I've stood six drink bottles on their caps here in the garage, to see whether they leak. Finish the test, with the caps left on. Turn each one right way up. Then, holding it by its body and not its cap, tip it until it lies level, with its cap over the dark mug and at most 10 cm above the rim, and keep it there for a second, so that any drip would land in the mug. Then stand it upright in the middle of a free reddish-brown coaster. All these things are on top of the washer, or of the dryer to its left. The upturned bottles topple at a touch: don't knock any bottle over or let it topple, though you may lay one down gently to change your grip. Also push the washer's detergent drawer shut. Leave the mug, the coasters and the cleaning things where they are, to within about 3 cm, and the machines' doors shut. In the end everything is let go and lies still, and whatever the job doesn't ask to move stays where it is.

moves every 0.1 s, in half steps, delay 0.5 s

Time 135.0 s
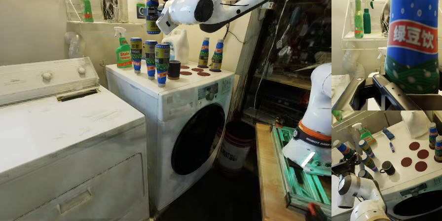C530 R483495472444500583583497556067e626465387

R492502499
R492500501
R492500501
R493500503
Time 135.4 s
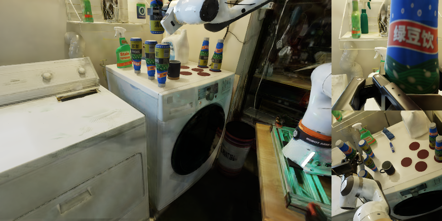C530 R487495473445500583583498555067e630464386

R493500503
R495500503
R495500503
R493498503
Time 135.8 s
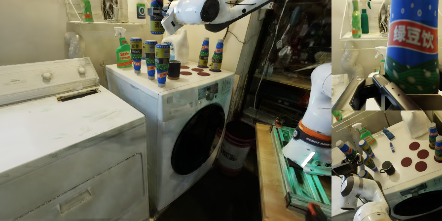C530 R487495472444500583583499556067e630464386

R493498503
R495498503
R495498503
hold
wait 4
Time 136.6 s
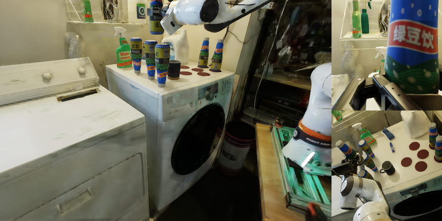C530 R486495472444500583583499556067e629464386

R513504506503502492490
R522508514509500485490
R551526533521500463490
R577542550528500444490
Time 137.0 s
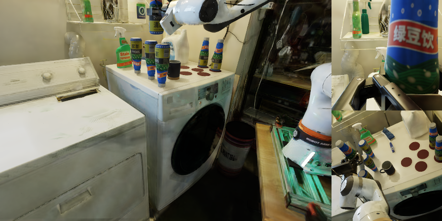C530 R486495473444500583583499556067e629464386

R608568567535500425490
R631580577541500414490
R641594579545500406490
R643602575545498404490
R637610566545498404490
R631614563543496404490
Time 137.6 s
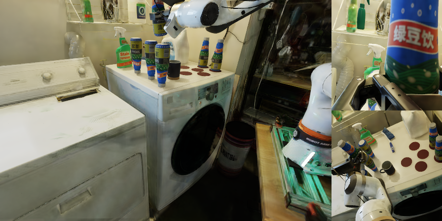C530 R491498479445500584582480554067e630464387

R626616558542496408490
R620614555540496409490
R604600546536496421490
R587588539530496432490
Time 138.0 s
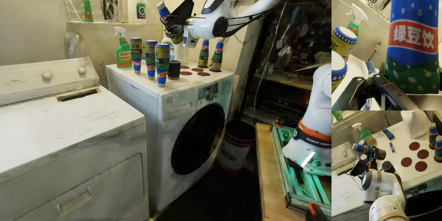C530 R509512494447504585563436543067e634463389

R562564527523496449490
R544546518519498463490
R527526507512498476490
R518514499509500485490
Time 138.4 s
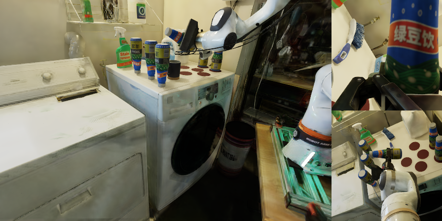C530 R526528506449509586527407526067e635463391

R513506494506500489490
R513502494505500493490
R513502494503500492490
R513502494503500494490
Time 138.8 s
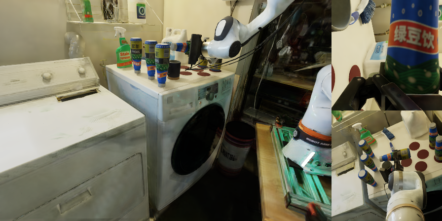C530 R535537511450512586504401516067e635463393

R513502494
R511498494
R507496493
R503492492
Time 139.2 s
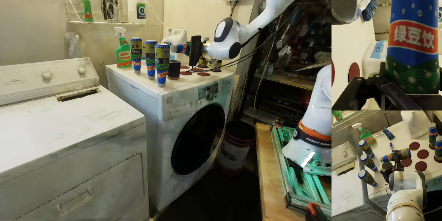C530 R535538512450512586500401514067e634464393

R501492494
R501494496
hold
hold
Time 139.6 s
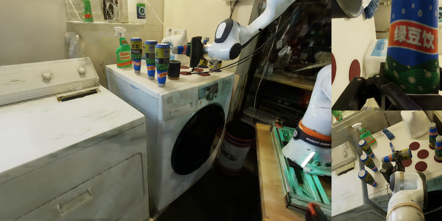C530 R537539512451512586498401513067e634464393

hold
hold
hold
hold
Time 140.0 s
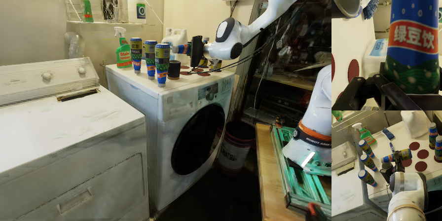C530 R537538511450512586498401513067e636463392

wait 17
R497494528491506519490
R499488553483510538490
R498484595470518566490
R496484627461522587490
R494488651456526602490
R490494663452526612490
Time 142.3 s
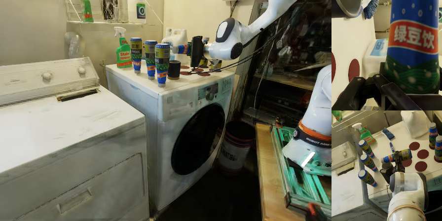C530 R537538511450512586498401513067e635463393

R488504664452522615490
R486510662452522615490
R486526654454520616490
R485538648456520614490
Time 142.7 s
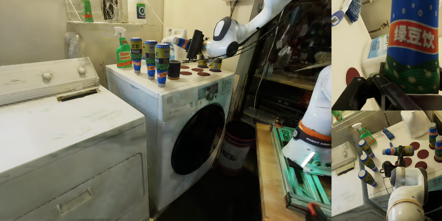C530 R538535522455508589531408524067e631465397

R484564625462516603490
R485584609468514590490
R485596573477508561490
R487598542488506536490
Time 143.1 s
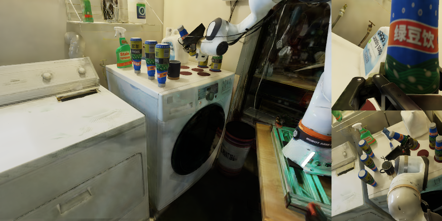C530 R539534545462503592577446533067e621472407

R487578518493504517490
R487558502499502508490
R490532500
R494518499
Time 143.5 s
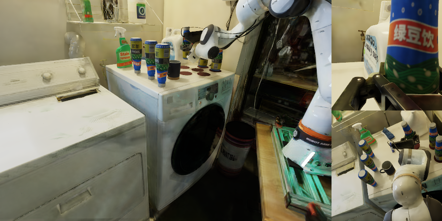C530 R538543562468502595594493532067e615483419

R496506499
R496502499
R496502499
R496502499
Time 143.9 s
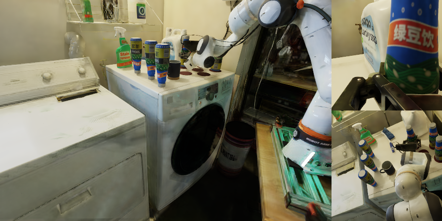C530 R537556565469503595595502531067e611490425

R496502499
R496502499
R496502499
R496502499
R496502497
R496502497
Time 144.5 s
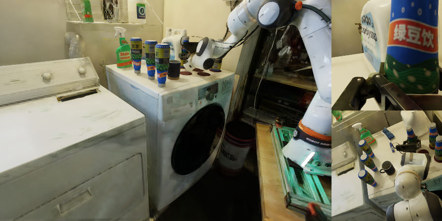C530 R537557565469502595595502531067e611490425

R496502497
hold
hold
hold
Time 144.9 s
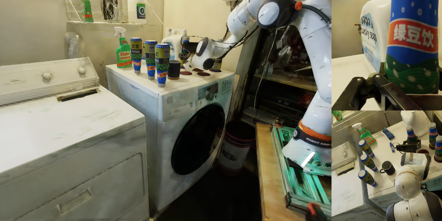C530 R537557565469502595595504530067e610490425

hold
hold
R500502500498500500521
R500500500498500500521
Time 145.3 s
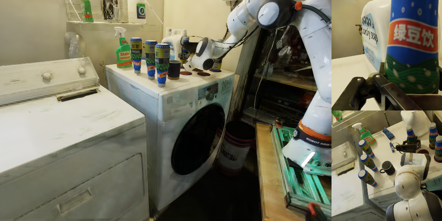C530 R536557565469502595595504531067e610491425

R505498485498500500521
R511496471500500500514
R525492437
R541486406
R548478362496502513500
R552472330491502529500
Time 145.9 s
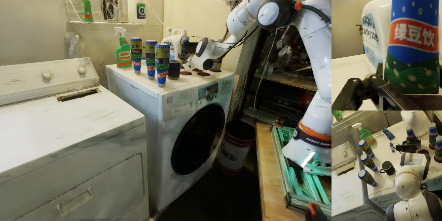C530 R536558565469502595595504531079e610490425

R542472306483504554500
R531474294475504573500
R522478293471504588500
R515480298469504596500
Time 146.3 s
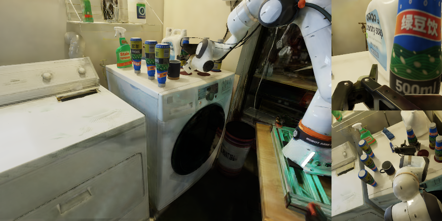C530 R535559559468502595595505531088e611488422

R511480309466504602500
R507482317466504604500
R504480324466504606500
R501480328467502608500
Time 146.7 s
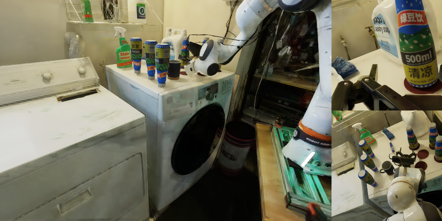C530 R535558535469503595590533529088e616477411

R498480333467502608500
R498482337465502608500
R495480341463500607500
R494478347463500607500
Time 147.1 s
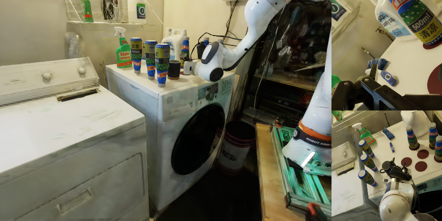C530 R530558508468504595560578517088e621470400

R491476352463500609500
R488474358463500609500
R478472370463500609500
R470470379463500609500
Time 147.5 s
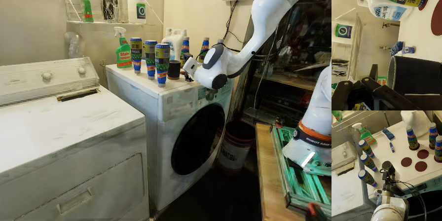C530 R525558483466505594509600498088e623467392

R459466399461500609500
R448464414461500609500
R444464438465500599500
R443470454466502590500
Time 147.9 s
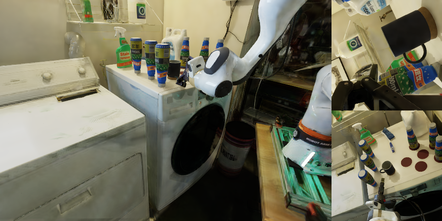C530 R519556460463505593454586477088e624465385

R456480474474504567500
R468486486484504548500
R484492497491504527500
R496494501498504512500
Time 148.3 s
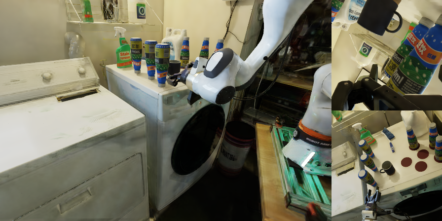C530 R512552443459503591417541461088e623465382

R504494503
R506492501
R508492501
R508492501
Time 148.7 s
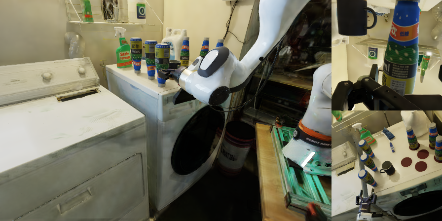C530 R505549438458501591409504458088e620466381

R506494501
R504496501
R504498501
hold
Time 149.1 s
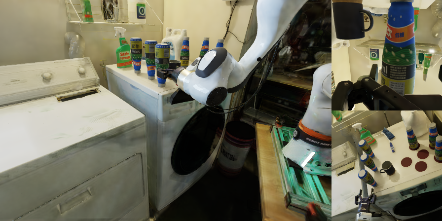C530 R504549438458501591409500458088e619467382

hold
R492500525
R481500550
R466500577
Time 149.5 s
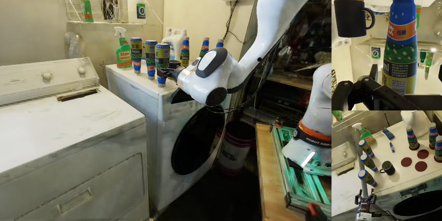C530 R504548438459500591409500459088e619467382

R453500595
R445504598
R444506592498494498500
R451506571498494498500
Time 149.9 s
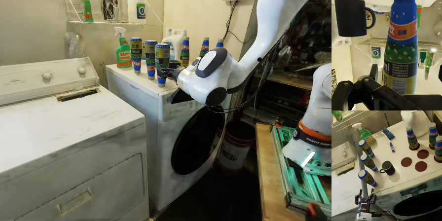C530 R505548439460500592408501460088e618467382

R456504553500492498500
R466502533500492498500
R473502518500492498500
R478502510500492498500
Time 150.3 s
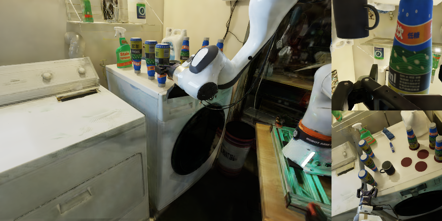C530 R501548451462500592408501462088e616469386

R483502507500492498500
R483500507500492498460
R485500505500492498460
R489500506500494500460
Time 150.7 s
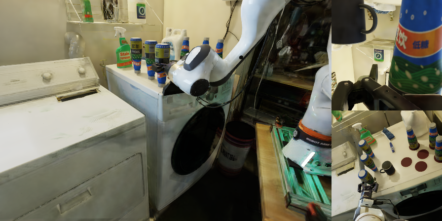C530 R498548458462500593407500462088e613471389

R493500503498496500460
R498486502498498500460
R500470500498500500460
R504436501504500489460
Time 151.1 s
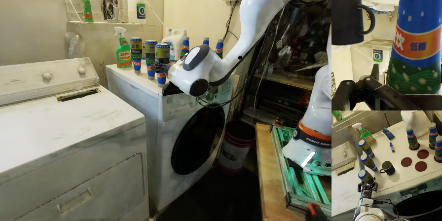C530 R497548458461500592408501461080e612471389

R512404502510502479490
R527392509521504451490
R540394515531506428490
R552416519536508411490
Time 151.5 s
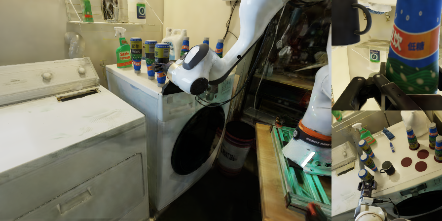C530 R495548459459500591409501459066e613471389

R559436522537508401490
R563458523538508395490
R567470522541508393490
R569480522541508391490
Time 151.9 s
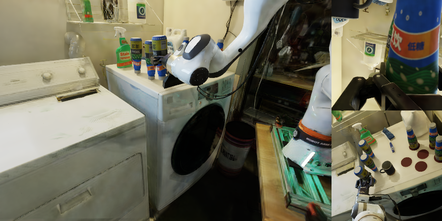C530 R494537460458499591411518459066e617469388

R570484520541510391490
R567486522539508391490
R567486522539508391490
R569488522539508391490
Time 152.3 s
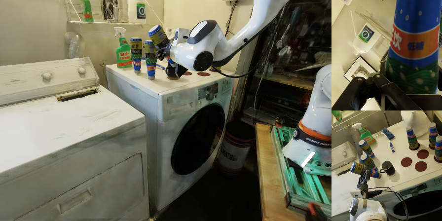C530 R497527465460500592431566471066e624466386

R569488522539508391490
R569490522537508391490
R567490522537506391490
R567490524537506391490
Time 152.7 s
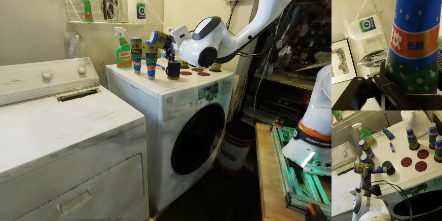C530 R503526469463500593478597492066e627464385

R567490524537506391490
R567490522537504391490
R565490521537504391490
R560488518534504398490
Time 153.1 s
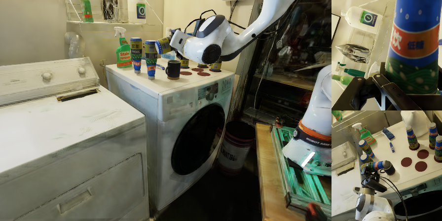C530 R510526475466500594535593512066e631463385

R556488516532504406490
R545488508525502427490
R538490503517500448490
R529490497509500471490
